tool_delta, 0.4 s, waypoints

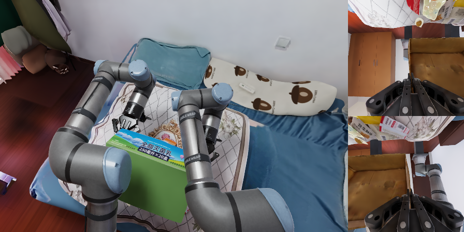R 90 749 202, -30 19 -94, 95 -4 -31, 5. L -226 750 318, -36 20 -91, 93 4 -36, 6. Camera 1040, 0 86 51, 100 0 0

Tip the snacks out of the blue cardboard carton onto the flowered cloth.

R473501479500527501495 L471496480499527499495
